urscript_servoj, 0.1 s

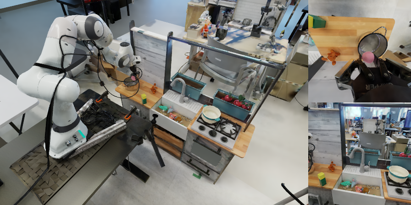R joints 22 52 -8 -102 16 166 -1, 657 161 265, 20 3 -98, -7 100 2, 44. Camera -171 -677 1152, 56 42 -71, 60 -80 0
servoj([0.3910, 0.9006, -0.1350, -1.7881, 0.2842, 2.8941, -0.0211])
rq_move(122)

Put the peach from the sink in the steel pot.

servoj([0.4359, 0.9819, -0.1646, -1.7045, 0.2937, 2.8693, 0.0552])
rq_move(242)
